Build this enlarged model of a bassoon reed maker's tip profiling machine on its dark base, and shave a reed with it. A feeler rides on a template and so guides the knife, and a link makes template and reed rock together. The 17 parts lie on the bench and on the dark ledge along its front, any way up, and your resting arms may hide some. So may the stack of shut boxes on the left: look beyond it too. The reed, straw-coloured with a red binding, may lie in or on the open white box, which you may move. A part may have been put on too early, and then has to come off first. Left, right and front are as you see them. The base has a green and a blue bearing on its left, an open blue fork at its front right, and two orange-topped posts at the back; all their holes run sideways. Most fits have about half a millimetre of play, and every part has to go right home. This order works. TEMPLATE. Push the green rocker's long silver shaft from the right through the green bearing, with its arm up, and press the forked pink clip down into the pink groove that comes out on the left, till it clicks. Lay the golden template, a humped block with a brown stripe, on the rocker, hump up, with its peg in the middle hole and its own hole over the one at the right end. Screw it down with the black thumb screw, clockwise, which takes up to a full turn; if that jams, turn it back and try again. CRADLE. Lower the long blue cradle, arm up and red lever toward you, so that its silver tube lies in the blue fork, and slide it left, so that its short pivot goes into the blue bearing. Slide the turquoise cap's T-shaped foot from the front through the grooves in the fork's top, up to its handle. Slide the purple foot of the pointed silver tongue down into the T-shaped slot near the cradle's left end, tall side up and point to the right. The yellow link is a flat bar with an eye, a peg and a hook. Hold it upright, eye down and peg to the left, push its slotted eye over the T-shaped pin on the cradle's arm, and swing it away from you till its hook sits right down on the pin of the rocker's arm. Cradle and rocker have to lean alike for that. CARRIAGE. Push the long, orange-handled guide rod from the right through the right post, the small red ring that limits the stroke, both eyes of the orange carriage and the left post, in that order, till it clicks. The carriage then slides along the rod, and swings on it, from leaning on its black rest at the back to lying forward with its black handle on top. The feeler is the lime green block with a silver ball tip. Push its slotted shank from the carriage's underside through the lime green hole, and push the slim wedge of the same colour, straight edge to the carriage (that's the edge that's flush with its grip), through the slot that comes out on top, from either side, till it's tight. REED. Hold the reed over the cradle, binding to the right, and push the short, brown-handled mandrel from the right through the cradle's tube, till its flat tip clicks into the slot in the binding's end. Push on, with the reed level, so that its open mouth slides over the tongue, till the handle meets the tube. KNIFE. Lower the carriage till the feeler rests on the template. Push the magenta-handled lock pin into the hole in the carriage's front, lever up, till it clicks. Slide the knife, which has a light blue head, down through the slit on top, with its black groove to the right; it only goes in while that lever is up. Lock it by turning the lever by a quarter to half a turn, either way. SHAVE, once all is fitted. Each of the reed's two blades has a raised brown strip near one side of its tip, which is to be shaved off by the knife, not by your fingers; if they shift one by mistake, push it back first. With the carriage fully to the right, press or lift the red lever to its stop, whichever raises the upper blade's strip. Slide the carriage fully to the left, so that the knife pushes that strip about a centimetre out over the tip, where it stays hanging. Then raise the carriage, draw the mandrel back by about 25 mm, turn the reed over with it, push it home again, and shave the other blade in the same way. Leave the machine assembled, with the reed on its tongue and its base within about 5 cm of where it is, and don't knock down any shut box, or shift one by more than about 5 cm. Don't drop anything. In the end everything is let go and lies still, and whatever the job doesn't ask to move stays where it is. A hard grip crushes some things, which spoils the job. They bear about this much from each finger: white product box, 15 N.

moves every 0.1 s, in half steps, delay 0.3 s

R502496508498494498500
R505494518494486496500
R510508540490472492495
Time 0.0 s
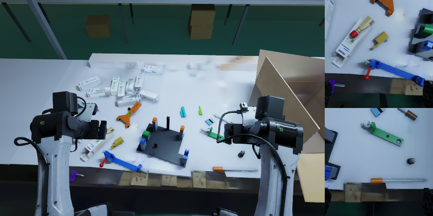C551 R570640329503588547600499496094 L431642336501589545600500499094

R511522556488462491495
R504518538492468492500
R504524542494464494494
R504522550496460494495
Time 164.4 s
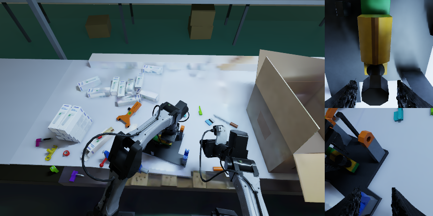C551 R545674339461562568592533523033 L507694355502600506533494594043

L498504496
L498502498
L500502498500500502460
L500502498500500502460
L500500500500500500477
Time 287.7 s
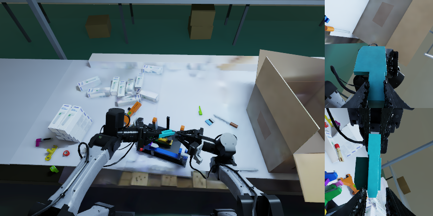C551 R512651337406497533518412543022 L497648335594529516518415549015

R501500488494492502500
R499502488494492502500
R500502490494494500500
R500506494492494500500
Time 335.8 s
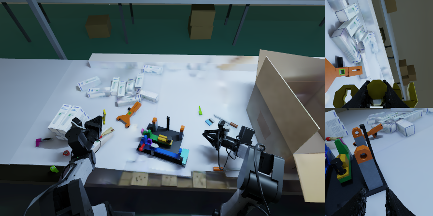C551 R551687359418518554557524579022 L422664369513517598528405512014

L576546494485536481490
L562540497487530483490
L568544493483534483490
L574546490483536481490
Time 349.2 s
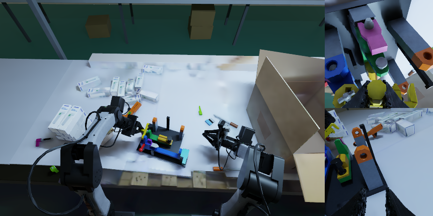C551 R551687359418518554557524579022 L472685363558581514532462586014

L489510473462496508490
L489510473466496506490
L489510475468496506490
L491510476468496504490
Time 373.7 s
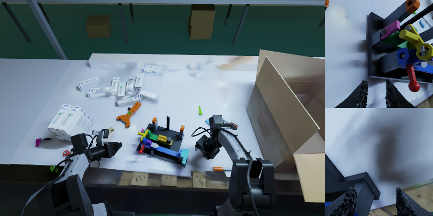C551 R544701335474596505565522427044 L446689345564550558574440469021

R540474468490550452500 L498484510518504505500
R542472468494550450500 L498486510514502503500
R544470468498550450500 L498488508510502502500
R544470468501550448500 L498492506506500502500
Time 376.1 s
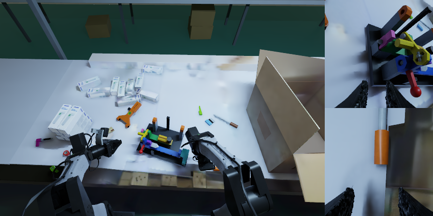C551 R555704322542591500500500400047 L445686347564546562575447461021

R520496493495500488500
R514498491496500492500
R508498492496500494500
R504498492
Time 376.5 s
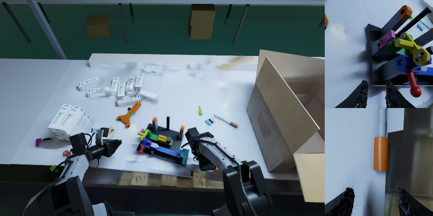C551 R557704322546589500500500400047 L445686347564546562575447461021

R502498492
R500500494
hold
hold
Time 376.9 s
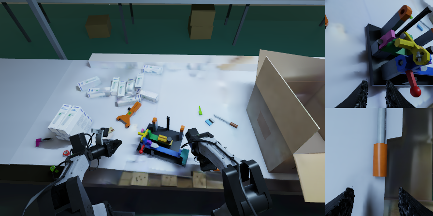C551 R558703321549587500500499400047 L445686347564546562575447461021

hold
R504510500
R510520500502502502500
R514530499
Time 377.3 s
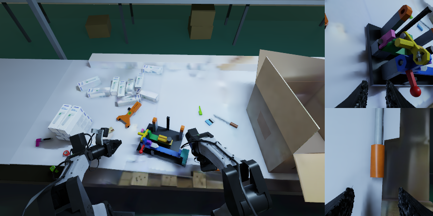C551 R559703321550587498500498400047 L445686347564546561575447461021

R516534507
R513534517506498504500
R511534521508496504500
R507524524508496504500
R505522524508496504500
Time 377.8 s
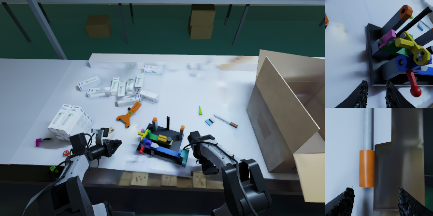C551 R562707318550586495497495400047 L445686347564546561575447461021

R505520524508496502500
R507522520508496502500
R507518518506496502500
R507516520508496502500
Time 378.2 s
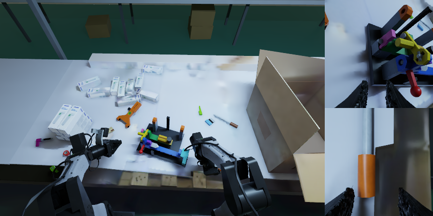C551 R563711318550587495497496400047 L445686347564546561575447461021

R507516522508494502500
R507518520506494502500
R505514520506496502500
R503508520508496502500
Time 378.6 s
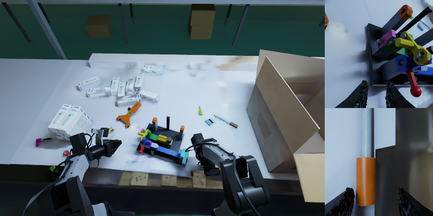C551 R565713318549587495497496400047 L445686347564546561575447461021

R501504518508496502500
R499502516506496502500
R499500518506496502500
R499500518506496502500
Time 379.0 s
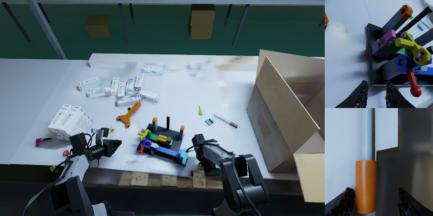C551 R565715318549587495497496400047 L445686347564546561575447461021

R499500516506496502500
R501500512
R500500508
hold
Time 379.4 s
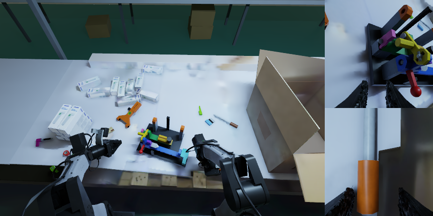C551 R565715319549587496498497400047 L445686347564546561575447461021

hold
hold
R500498498500500500460
R500498498500500500460
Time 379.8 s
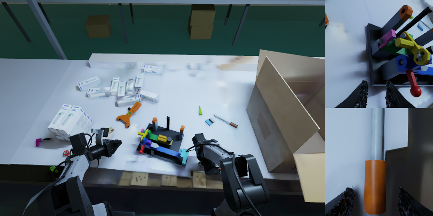C551 R565716320549587498499498400047 L445686347564546561575447461021

R500498498500500500474
R500498498500500500482
R500498498500500500482
R500498498500500500482
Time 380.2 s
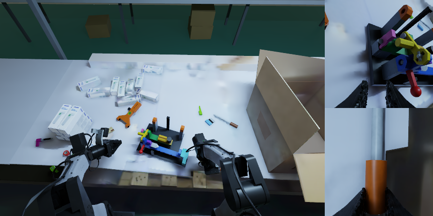C551 R565716320549587498499498400020 L445686347564546561575447461021

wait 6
R498482500
R498466500
R498438500
R498414504498498502490
R497418514492484508490
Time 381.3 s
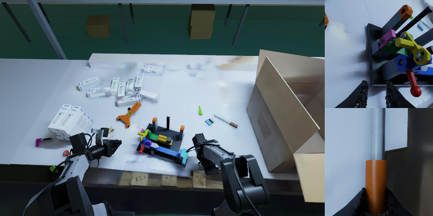C551 R565715320549587498499499400020 L445686347564546561575447461021

R497434514483472515490
R496458508475462521490
R492468508473454525490
R487470515479450529490
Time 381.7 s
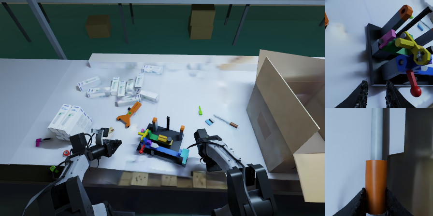C551 R566704322548588501502500400020 L445686347564546561575447461021

R485466521483446531490
R483464525487444531490
R483464527491444530490
R483464529495442528490
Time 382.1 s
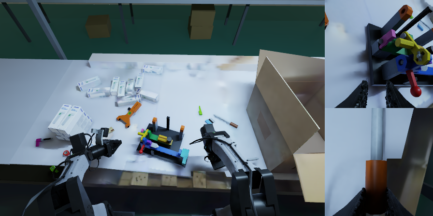C551 R567700322539592498522489403020 L445686347564546561575447461021

R483462531497442528490
R484460535501440526490
R484458537503440526490
R484460537507438526490
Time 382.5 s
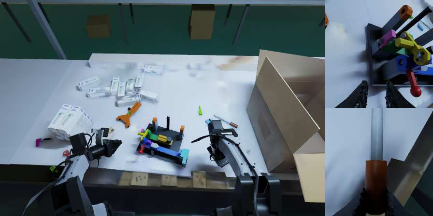C551 R568696323529596500546486412020 L445686347564546561575447461021

R486460539511438523490
R486460539513438521490
R486460543517438521490
R488460547519438519490
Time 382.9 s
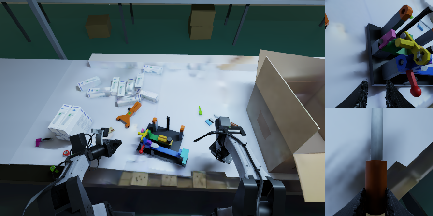C551 R568693326519598504569490428020 L445686347564546561575447461021

R488462549523438519490
R491462553527438517490
R491462557531438515490
R493462560535438512490
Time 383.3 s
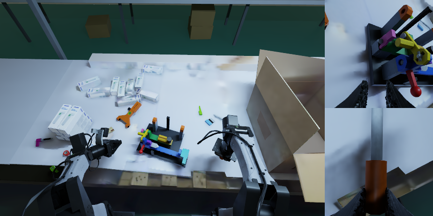C551 R569691327510599508586496449020 L445686347564546561575447461021

R493462564537438512490
R495462570541438510490
R498464572542438508490
R498466572544442506490
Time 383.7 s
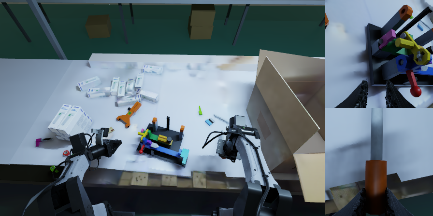C551 R571690328501599512596502473020 L445686347564546561575447461021

R497468568544446504490
R495470562540454504490
R495474558540456502490
R497478556538456502490
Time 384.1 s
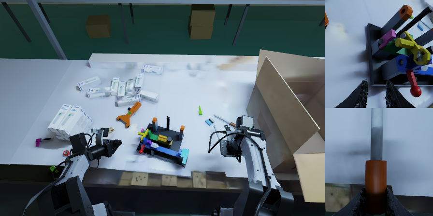C551 R573689332495598521600506499020 L445686347564546561575447461021

R497480552538458502490
R492478550532468504490
R488478547528478507490
R486476543524484507490
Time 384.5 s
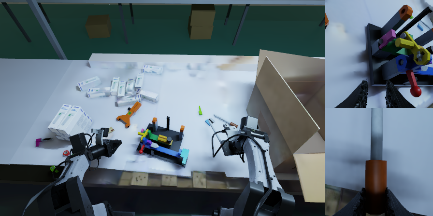C551 R574688335492596528598503518020 L445686347564546561575447461021

R488478541522490509490
R488478539522492509490
R488478539522494509490
R490480535518494507490
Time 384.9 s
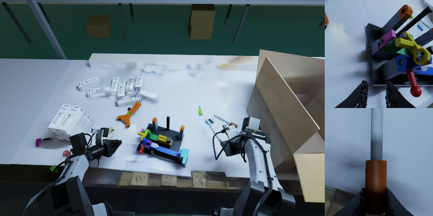C551 R575688336490595531597502526020 L445686347564546561575447461021

R491484526514496507490
R493488518510498506490
R496490510506498502490
R500494506
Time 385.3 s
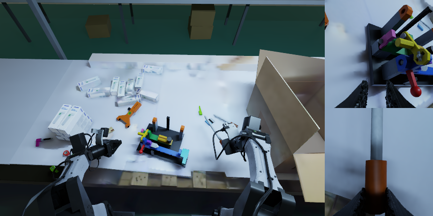C551 R574687339487592536596502528020 L445686347564546561575447461021

R500496502
R502496500
hold
R502496502
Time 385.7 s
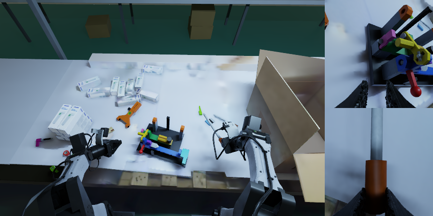C551 R573686341485591539595503530020 L445686347564546561575447461021

hold
R502496500
hold
R502496502
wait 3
R500502496
R506504502506488496490
R510506508514474493490
R517508513521462489490
R515512517527456489490
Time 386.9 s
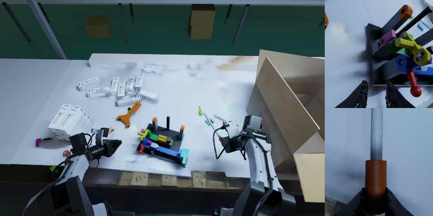C551 R573685342485591540595502530020 L445686347564546561575447461021

R509520516529452487490
R505528512529450487490
R505526512531450484490
R507520514533452482490
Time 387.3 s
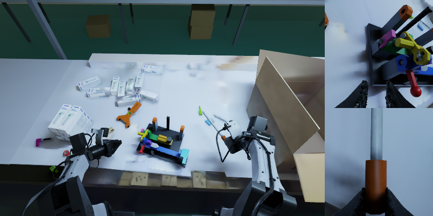C551 R577685344485587546590493544020 L445686347564546561575447461021

R507518514535452480490
R505516512535452480490
R504516510535454478490
R502514508535454478490
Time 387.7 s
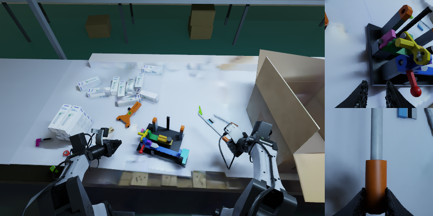C551 R580687345481582554577478560020 L445686347564546561575447461021

R500514506535456476490
R500514504535456476490
R498512502535458474490
R498510500535458474490
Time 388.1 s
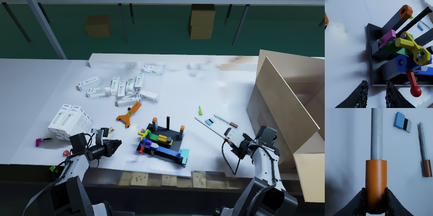C551 R583688347480576562560460569020 L445686347564546561575447461021

R494510500533462474490
R492508498533464476490
R478508501525472483490
R470506503519478489490
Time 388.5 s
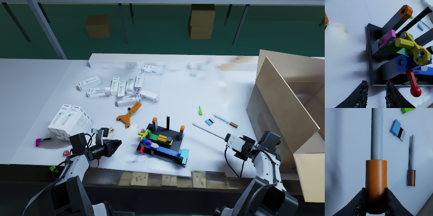C551 R585689347478569569539442571020 L445686347564546561575447461021

R468504504514484495490
R470506503508490502490
R466510502504492504490
R466512500502494506490
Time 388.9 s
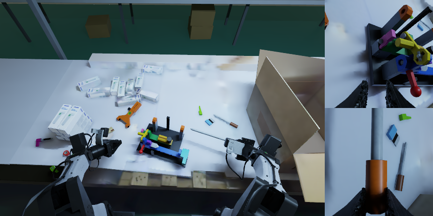C551 R586689348478564573524431568020 L445686347564546561575447461021

R470514495500496508490
R476516495500498508490
R478518495498498510490
R476518495498498510490
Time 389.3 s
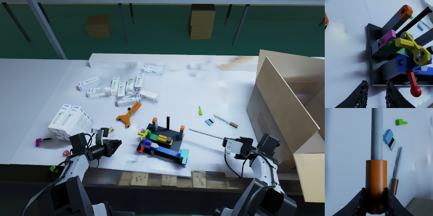C551 R584687349477562575520428566020 L445686347564546561575447461021

R476518495496498510490
R476518495496500510490
R476518493496500510490
R478518493496500510490
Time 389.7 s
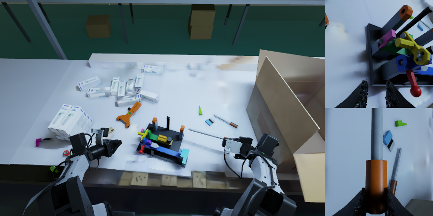C551 R583687349477562575519427566020 L445686347564546561575447461021

R478518493496500510490
R480518493496500508490
R480520493496500508490
R482520493496502508490
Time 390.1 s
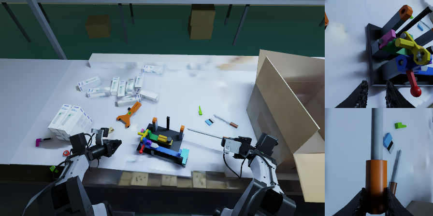C551 R582687350476562575519427566020 L445686347564546561575447461021

R484520493496502508490
R488516493498502508490
R494506496
hold
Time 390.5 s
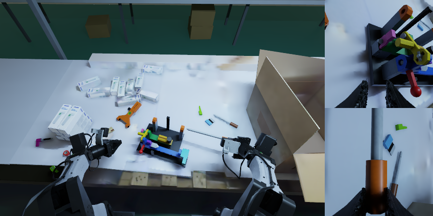C551 R581688349475562575520428566020 L445686347564546561575447461021

hold
hold
hold
hold
